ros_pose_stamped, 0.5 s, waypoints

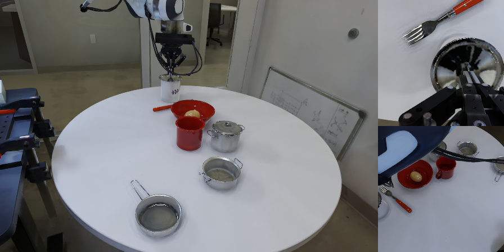R 675 305 118, 0 0 -100, -93 37 0, 2. Camera 327 -626 450, 38 77 -51, 91 -40 6
pose: {position: {x: 0.6748, y: 0.3054, z: 0.1184}, orientation: {x: 0.562, y: -0.827, z: 0.000, w: 0.002}}
gripper: {position: 0.0020}

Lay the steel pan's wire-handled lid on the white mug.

pose: {position: {x: 0.6748, y: 0.3058, z: 0.1185}, orientation: {x: 0.561, y: -0.828, z: -0.001, w: 0.002}}
gripper: {position: 0.0236}
